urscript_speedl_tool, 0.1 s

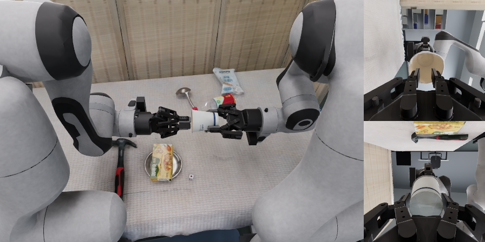R 99 627 548, -100 0 -3, 3 0 -100, 57. L 14 627 538, 100 -1 1, -1 -100 0, 24. Camera 835, 1 75 66, 100 -1 0

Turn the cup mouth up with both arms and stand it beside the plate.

speedl(in_tool([0.000, 0.002, 0.004, 0.00, 0.00, 0.00]), a=5) # right
rq_move(84) # right
speedl(in_tool([0.002, 0.001, 0.030, 0.00, 0.00, 0.00]), a=5) # left
rq_move(184) # left
